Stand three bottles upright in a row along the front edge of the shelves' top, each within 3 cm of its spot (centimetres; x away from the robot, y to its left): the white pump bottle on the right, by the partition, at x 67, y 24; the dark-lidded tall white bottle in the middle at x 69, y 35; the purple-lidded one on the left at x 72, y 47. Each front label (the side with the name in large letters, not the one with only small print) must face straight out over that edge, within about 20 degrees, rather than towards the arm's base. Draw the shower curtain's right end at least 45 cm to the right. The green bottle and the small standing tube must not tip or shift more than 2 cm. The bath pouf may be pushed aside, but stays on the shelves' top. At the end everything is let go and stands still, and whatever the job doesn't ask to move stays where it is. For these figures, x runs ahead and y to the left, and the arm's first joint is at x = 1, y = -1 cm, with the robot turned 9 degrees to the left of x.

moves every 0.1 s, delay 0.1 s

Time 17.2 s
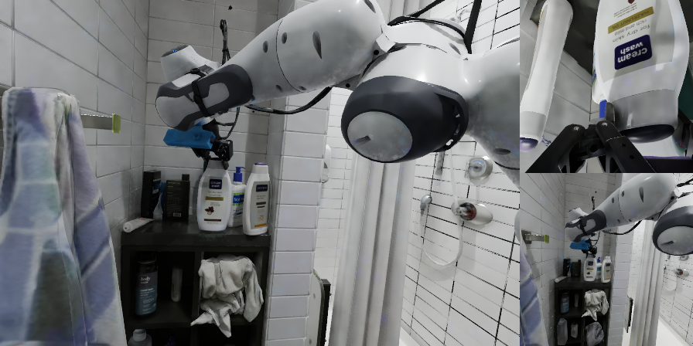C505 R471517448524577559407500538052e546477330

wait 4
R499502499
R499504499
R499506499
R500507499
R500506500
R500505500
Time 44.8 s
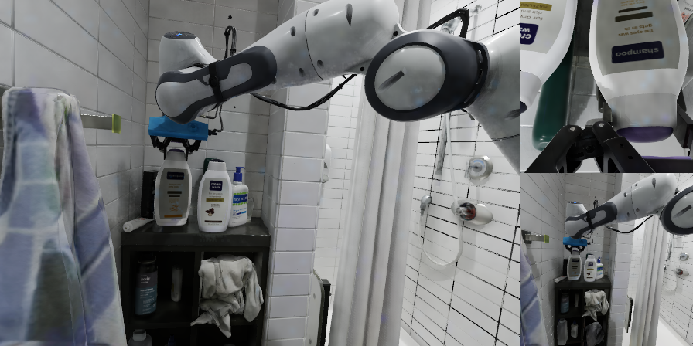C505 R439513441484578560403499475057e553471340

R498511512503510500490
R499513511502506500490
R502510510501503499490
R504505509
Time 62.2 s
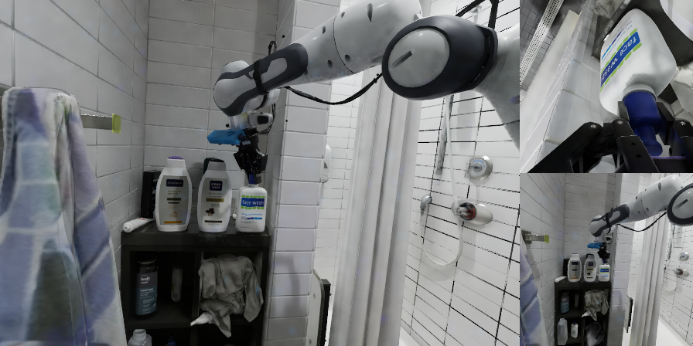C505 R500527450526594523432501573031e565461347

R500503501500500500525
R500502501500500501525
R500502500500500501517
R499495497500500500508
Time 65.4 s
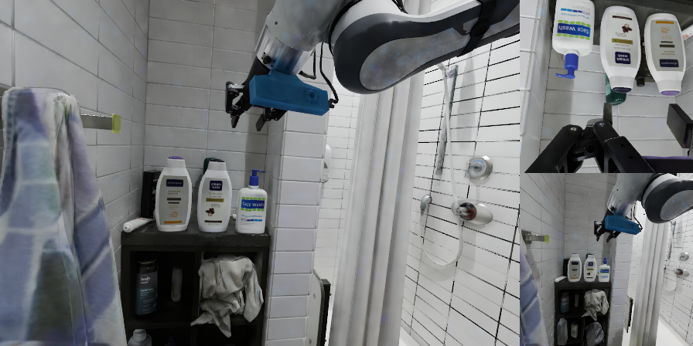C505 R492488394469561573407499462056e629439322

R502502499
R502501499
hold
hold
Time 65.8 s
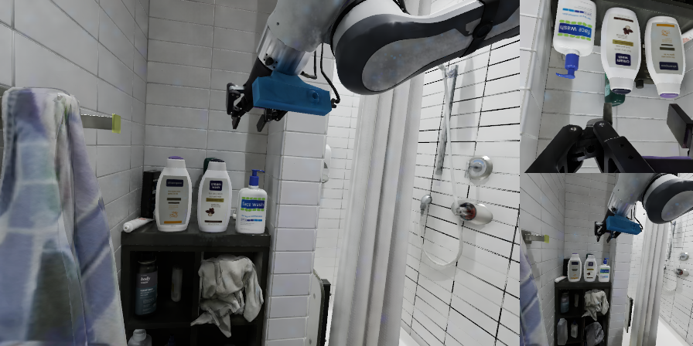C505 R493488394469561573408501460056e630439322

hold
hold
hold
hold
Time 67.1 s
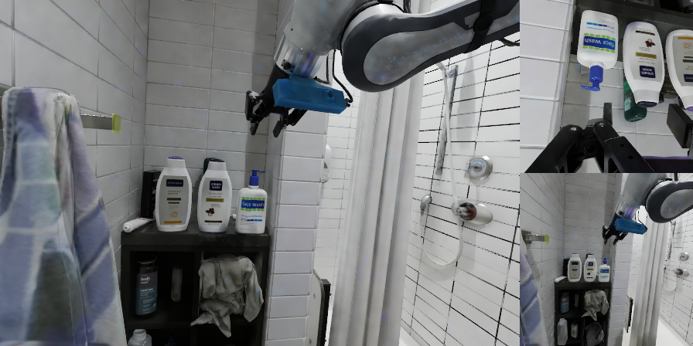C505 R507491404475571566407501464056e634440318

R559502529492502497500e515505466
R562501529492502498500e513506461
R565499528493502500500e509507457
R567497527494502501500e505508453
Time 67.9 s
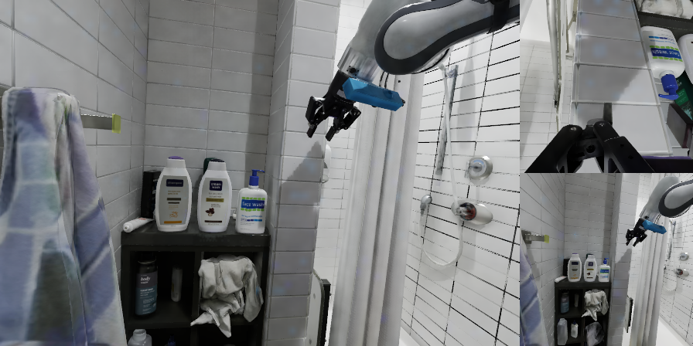C505 R545488422474580554406493467056e638444296

R573491519504504504500e474512447
R574490518506505504500e468513449
R575490516508506503500e462513452
R575490514509507501500e456514456
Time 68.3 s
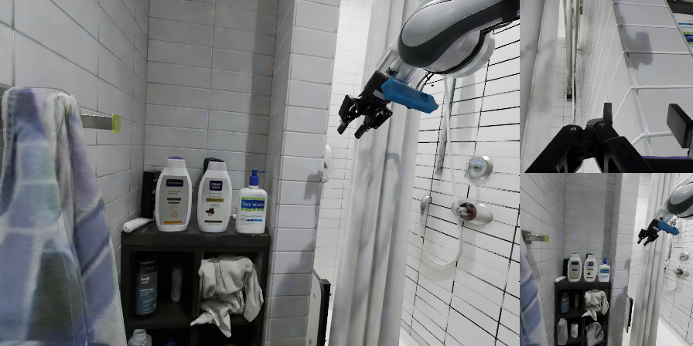C505 R565484428471577557406488469056e633447283

R575490511510507500500e451514460
R574491509511508499500e448514466
R572491506512509498500e446515471
R570492504512510497500e445514476
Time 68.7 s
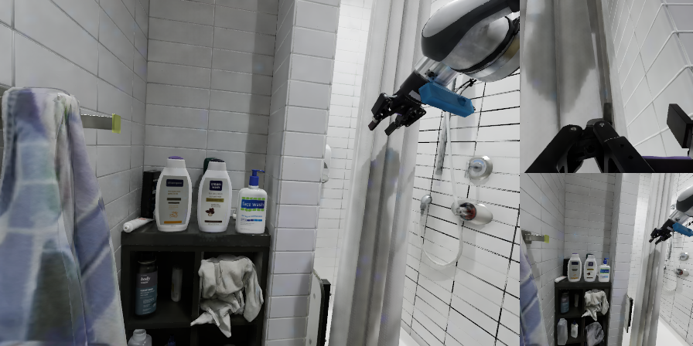C505 R588479432472569567405487473056e621451272

R567494501512510495500e445514482
R563495498511510494500e447514487
R558496496509510494500e450513491
R551497495508510494500e454511495
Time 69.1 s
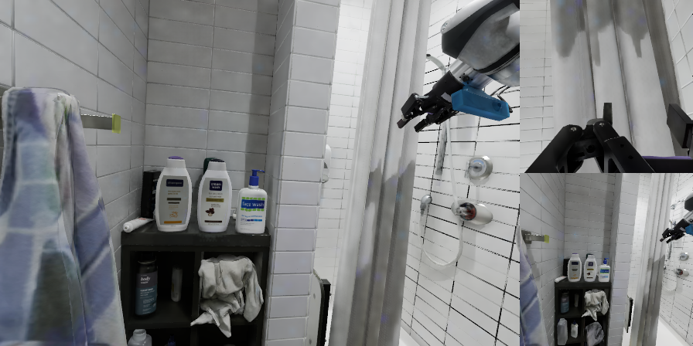C505 R608476433479560578402492480056e608455267

R544498495507509494500e458510499
R536500496505508494500e464508501
R528502497504507495500e470506502
R519503498502505496500e478504503
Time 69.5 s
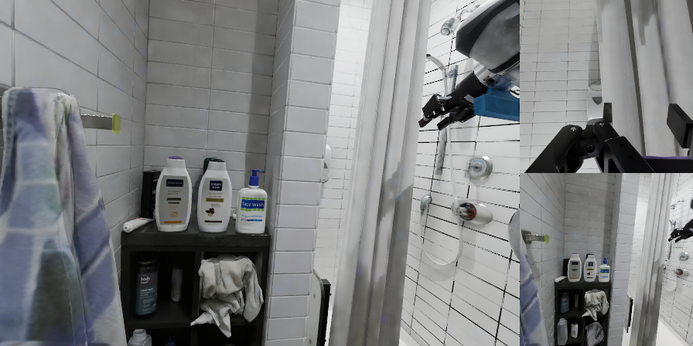C505 R623473431489553584401498488056e598458265

R510504499500503497500e484502503
R505504501499502498500
R502504502
R501504502
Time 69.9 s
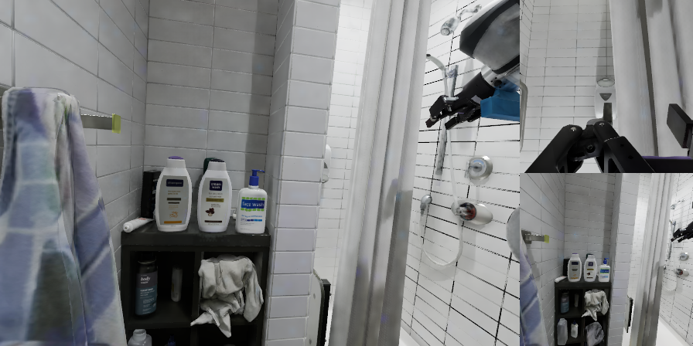C505 R625473430491552585401499489056e595459265

R501504502
R501504502
R501504502
R501503501
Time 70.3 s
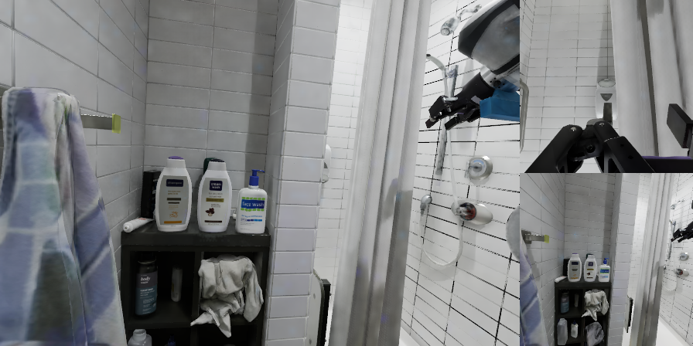C505 R625474430492552585400500490056e594459266

R500502501
hold
hold
hold
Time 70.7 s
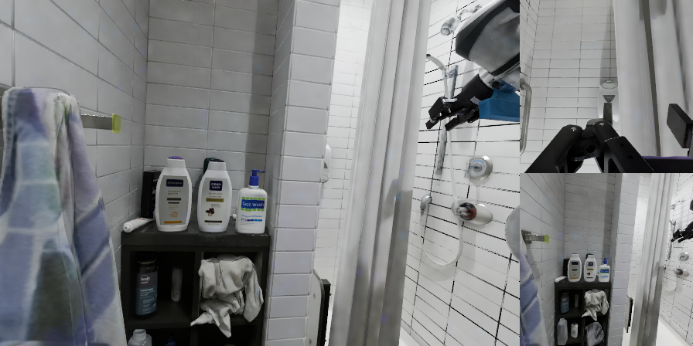C505 R625474430493553584400501491056e593459266

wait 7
R498503509
R497509517
R495520535
R493529551
R493535562
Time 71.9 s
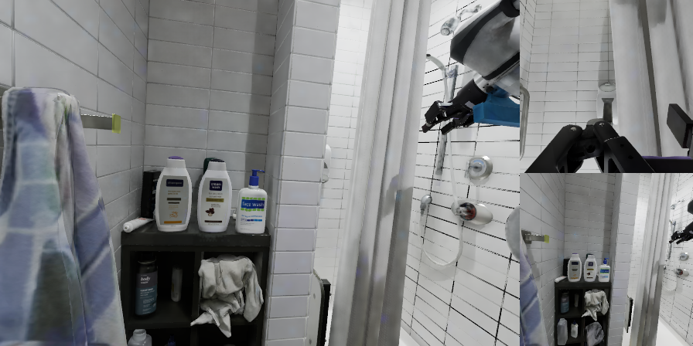C505 R624478434492554584400499491056e595455270

R493538567
R495533561
R497527554
R499518542502500497500
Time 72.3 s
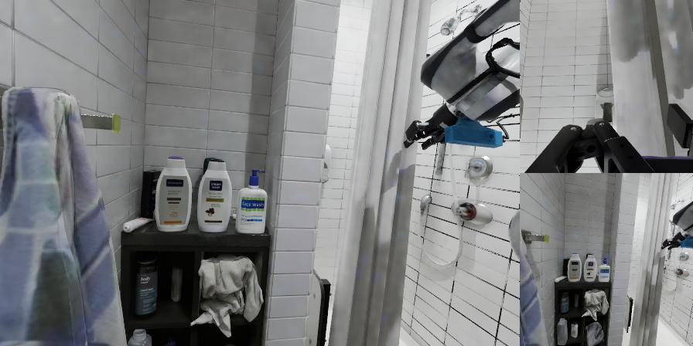C505 R622489450491554583400498491056e603445285

R501511533502500497500
R501504521502500498467
R500499513502500498467
R501496506503500498471
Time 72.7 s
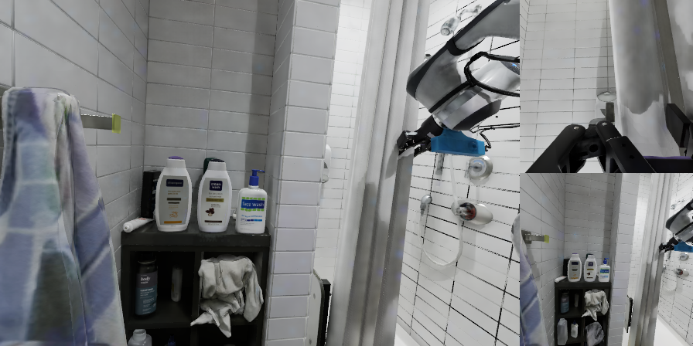C505 R622494459491555583400498491047e608440296

R501496503503500497481
R506496502503500497491
R511497503502500497500
R520498504
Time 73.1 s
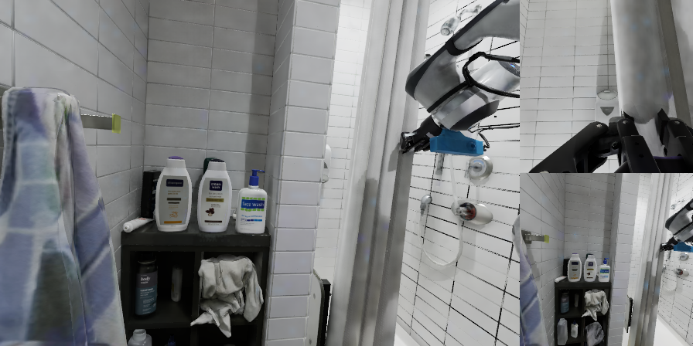C505 R622493460492554584400499491023e609440298

R528499506
R539499508
R547499510
R554499512
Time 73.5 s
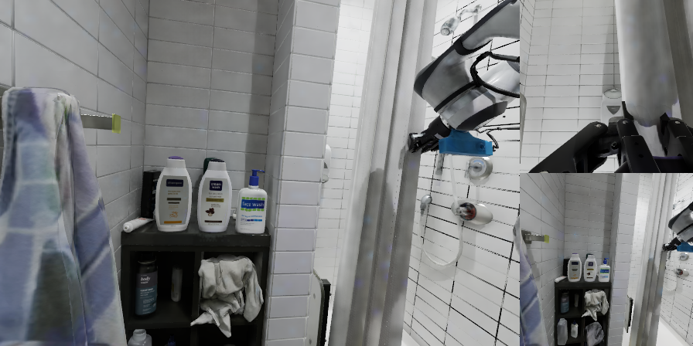C505 R630493461493554584400500492023e611440299

R558499513
R559499514
R560499515
R560499516
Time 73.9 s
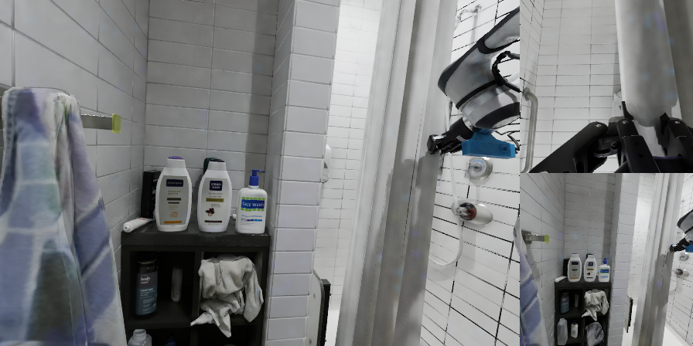C505 R648493463493554584400500492023e615439304

R560499516
R561499516
R562499516
R564500516
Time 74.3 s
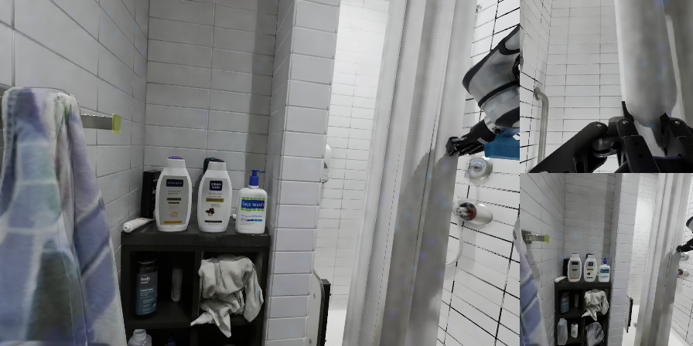C505 R665493466492553584400499491023e619438311

R565500516
R566500517
R566500517
R566500517
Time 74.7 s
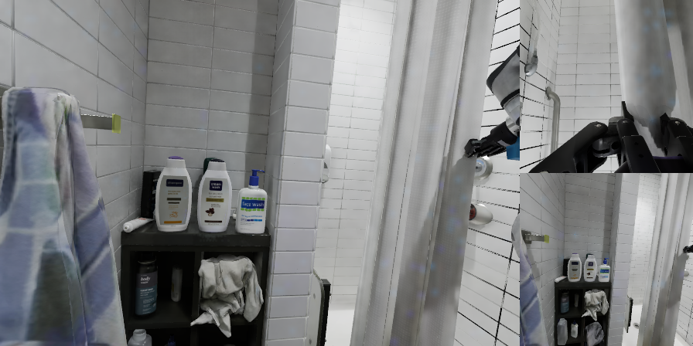C505 R683493469492553584400499491023e622438321

R567500517
R567500517
R567500517
R568500517
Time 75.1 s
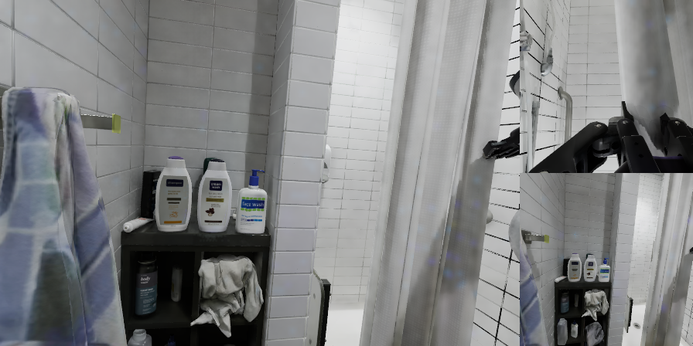C505 R701493471492553584400499491023e627440332

R568500517
R568500518
R568500518
R566501517
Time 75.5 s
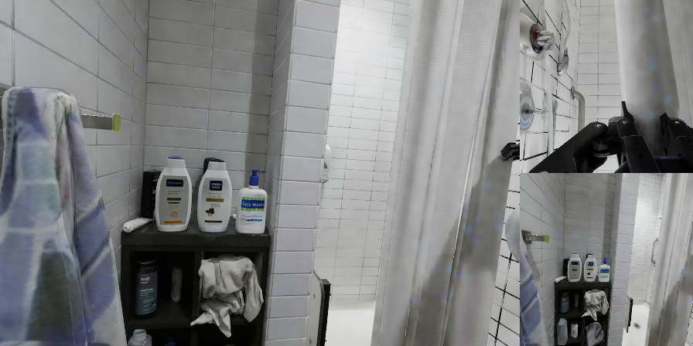C505 R719493474492553584400499491023e633445344

R565501517
R557501515
R551501514
R540501512
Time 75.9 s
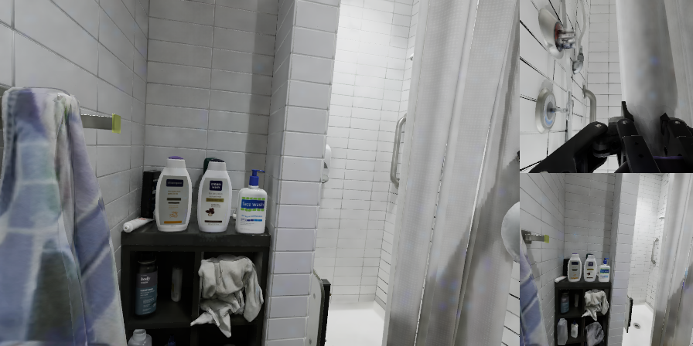C505 R736493477492553585400501490023e642453354

R531501510
R520502507
R513502505
R508501502499501503500
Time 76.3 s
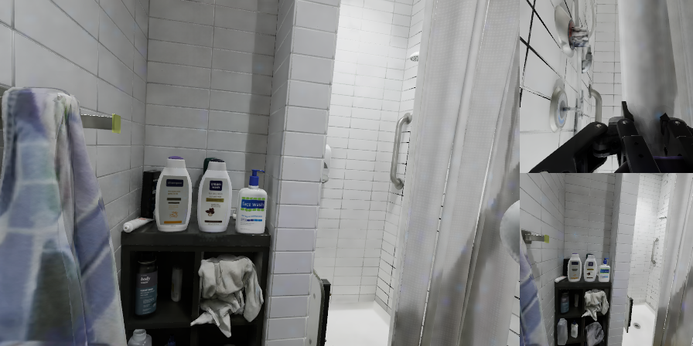C505 R744493480493553585401503490023e648458359

R505501501499502503500
R505501499499502503500
R504501499499502503500
R504501498
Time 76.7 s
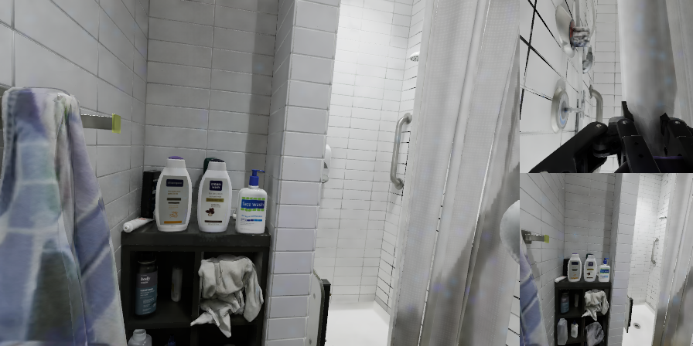C505 R744493480493553585401502490023e649459360

R503501499
hold
hold
hold
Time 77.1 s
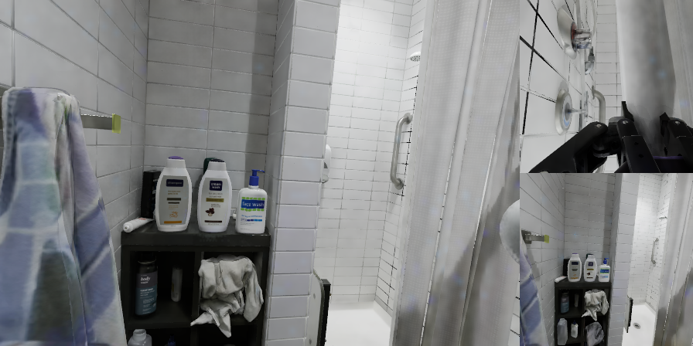C505 R746493480493553584400500491023e650460360

hold
hold
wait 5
R499500499500500499536
R499500499500500500536
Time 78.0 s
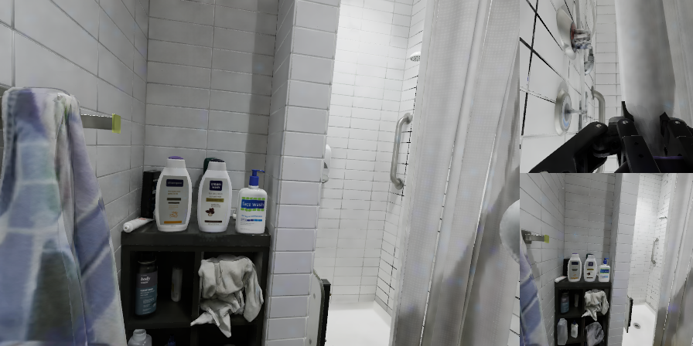C505 R745493480492553584400500491027e650460360

R500496494500500500532
R500494490500500500523
R501487479500500500514
R500480470500500500505
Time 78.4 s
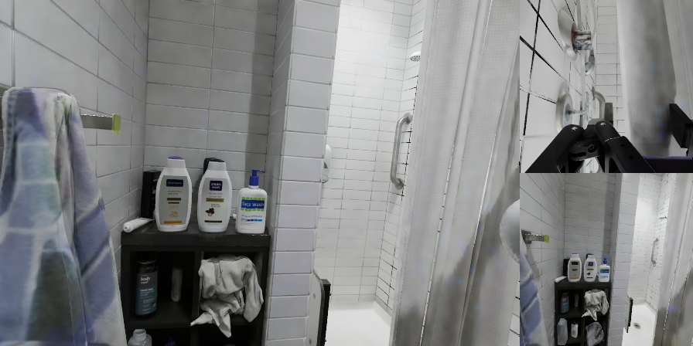C505 R746493479493554584400500491057e650460360

R499473458
R498469449
R496471448
R494474450
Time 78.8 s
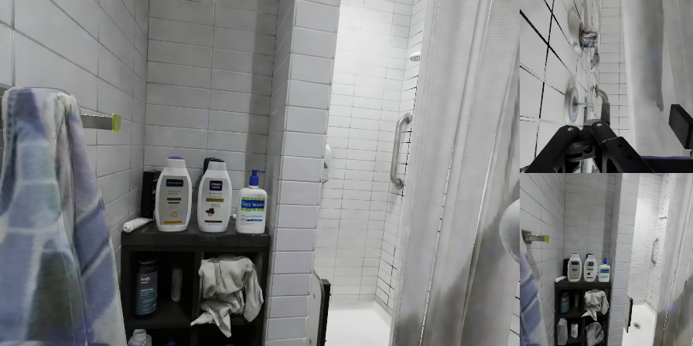C505 R749485470494554584400502492059e649456355

R492481461
R491488470
R491495481
R491500489
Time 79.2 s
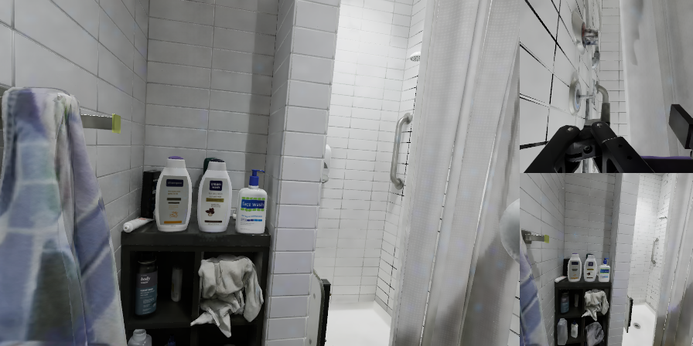C505 R750478459494554584400502492059e648452349

R492502493
R492503494
R493502494
R493501494
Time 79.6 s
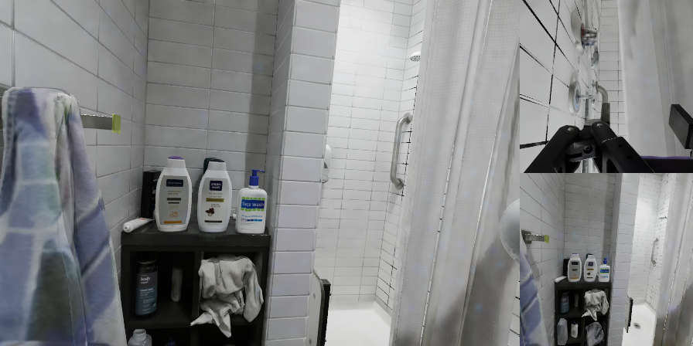C505 R749478458494554584400501492059e647451348

R493500495
R494500497
R496500498
hold
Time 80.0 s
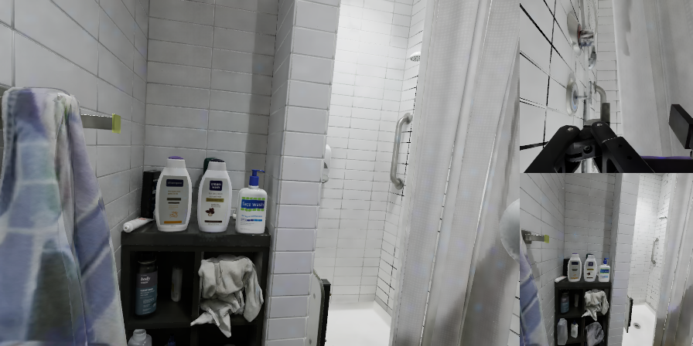C505 R747478457493553584400499492059e646450347

hold
R502501501
R502500501
R502500501
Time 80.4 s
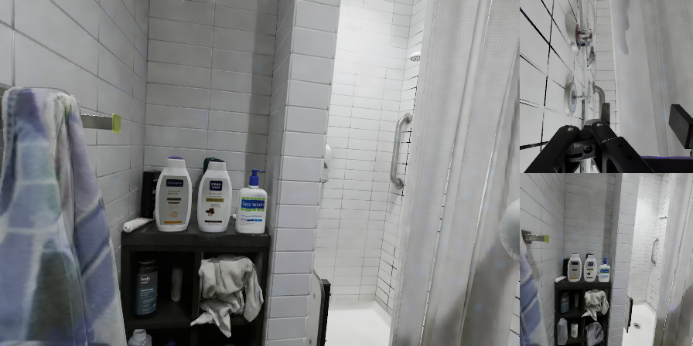C505 R747479457492554584400499491059e645450347

R502500501
R502500501
R502500501
R502500501
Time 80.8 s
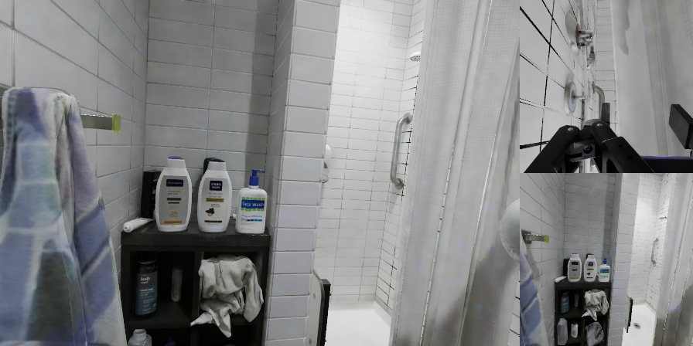C505 R747479457492554584400500491059e645450347

R502500501
R502500501
R502500501
R502500501
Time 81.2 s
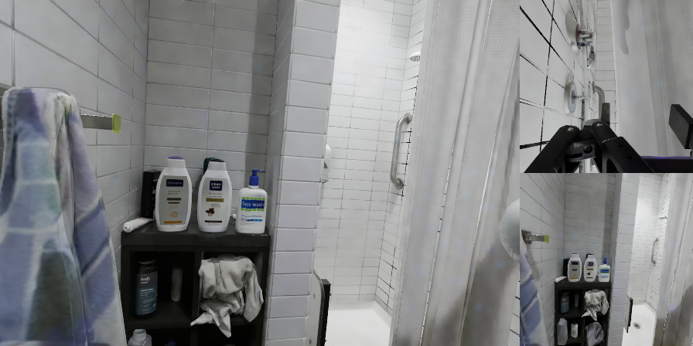C505 R747479457492554584400500491059e645450347

R502500501
R502500501
R502500501
R502500501
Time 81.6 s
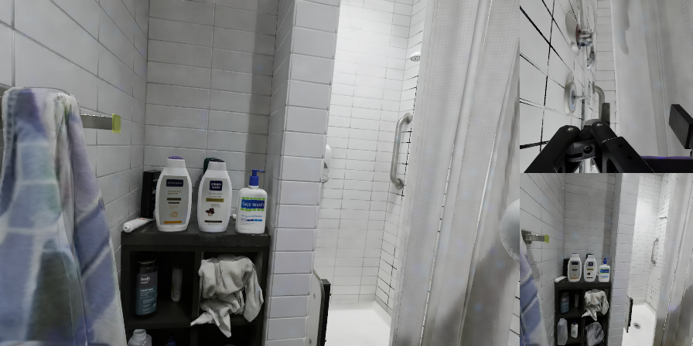C505 R747479456492554584400500491059e645450347

R502500501
R502500502
R502500502
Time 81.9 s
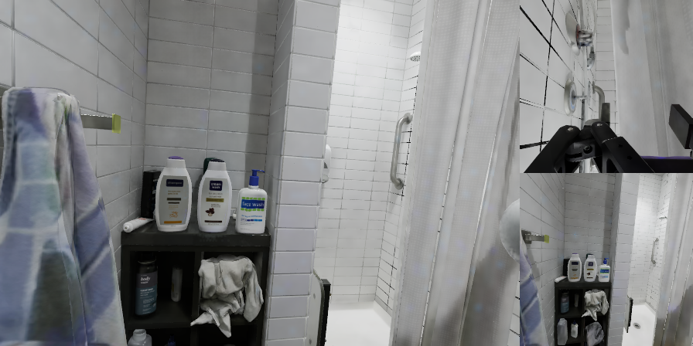C505 R747479456492554584400500491059e645450347

done
